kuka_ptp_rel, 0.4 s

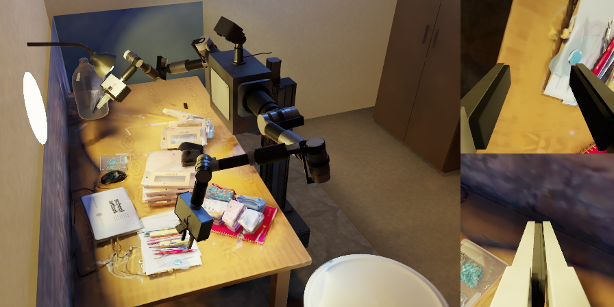R joints 150 -44 -120 -110 53 81 17, 672 -340 272, 79 23 -57, 35 -93 10, 0. L joints -88 12 98 -113 -96 63 -36, 532 647 205, 22 -7 -97, 23 -97 13, 34. Torso joints 492. Base. Head 9 52. Camera 795 1688 1300, -31 -76 -56, -93 38 0

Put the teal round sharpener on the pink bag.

L: PTP_REL {A1 21.91, A2 3.96, A3 -21.00, A4 3.33, A5 1.86, A6 3.20, A7 5.16}
L: GRIP(33.9)
SET_base({forward 0.3, left -0.1, turn_left 0.03})
